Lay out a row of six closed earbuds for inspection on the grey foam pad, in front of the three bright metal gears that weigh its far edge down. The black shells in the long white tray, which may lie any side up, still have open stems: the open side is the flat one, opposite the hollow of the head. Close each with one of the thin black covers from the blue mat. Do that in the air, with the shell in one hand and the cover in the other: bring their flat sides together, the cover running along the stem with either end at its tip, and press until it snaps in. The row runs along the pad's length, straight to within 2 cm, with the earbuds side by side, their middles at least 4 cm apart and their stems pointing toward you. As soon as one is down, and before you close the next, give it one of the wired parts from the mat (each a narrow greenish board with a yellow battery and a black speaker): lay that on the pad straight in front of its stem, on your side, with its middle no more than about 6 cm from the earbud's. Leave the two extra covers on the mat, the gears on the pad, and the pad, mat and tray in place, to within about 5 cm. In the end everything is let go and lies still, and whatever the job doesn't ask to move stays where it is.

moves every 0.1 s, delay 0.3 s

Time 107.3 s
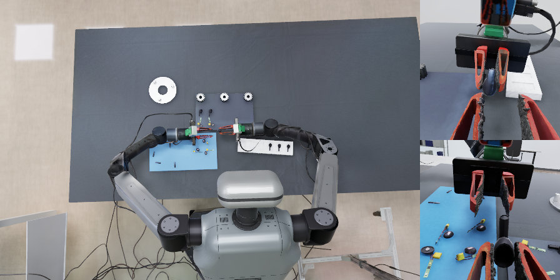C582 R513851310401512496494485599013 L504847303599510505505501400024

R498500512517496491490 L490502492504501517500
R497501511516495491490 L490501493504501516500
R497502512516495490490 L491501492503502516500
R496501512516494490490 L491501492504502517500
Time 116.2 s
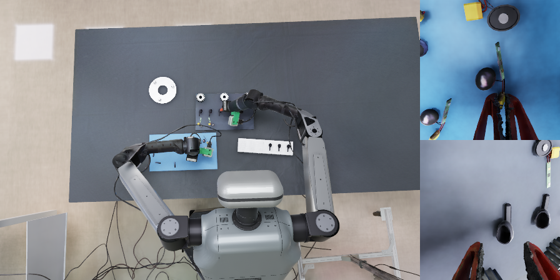C582 R519863336451587500413451497027 L483868285500600500484500401005

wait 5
R504498497 L501496501
R508496493 L501491501
R512496493500500499500 L502488503
R514496493500500497500 L503486505
R514496493500500497500 L505487507501497499496
R512496492500500497500 L506489508501493499496
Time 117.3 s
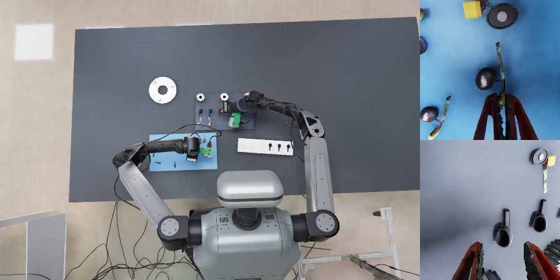C582 R522862333452588499412452497027 L483866285499600499484499401005

R513498493500501497500 L507491509501492500496
R513498493501501497500 L509492509501492500496
R513498492500500497500 L509493510500491500496
R513499492500500497500 L508494511500491500496
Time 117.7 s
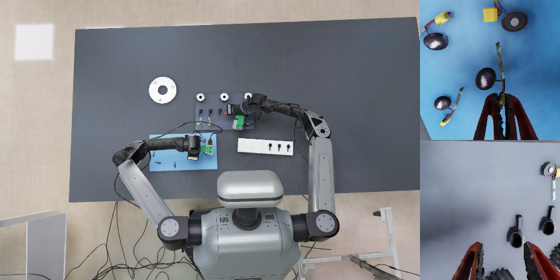C582 R526860330455589499411455498027 L485863286500600500492500400004

R513499492500501497500 L508495511501491500497
R513499492500500496500 L509496510501492500497
R513500492500500496500 L510497510500492500497
R512500492500500497500 L509497511500491500497
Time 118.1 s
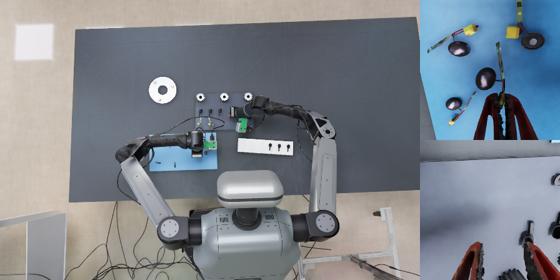C582 R530860327459591500409459499027 L488861289500600500506500400004

R512501491500500497500 L509497511501491500497
R513502492500501497500 L509498511501491500497
R513502491500501497500 L510498510501491499497
R513502490500500497500 L510498510500491499497
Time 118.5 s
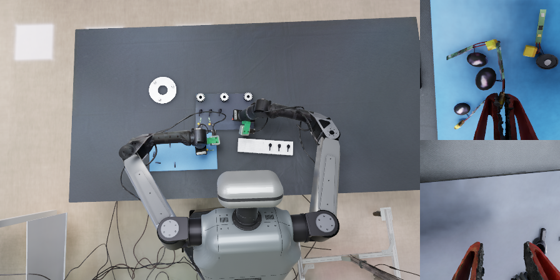C582 R535859324463593500407463499027 L491861293500600500519500402004

R513503490500500497500 L509498510500492500497
R513504490499500497500 L509498511501491500497
R513504489499500496500 L510498510501491500497
R513504489499501496500 L510497510500492500497
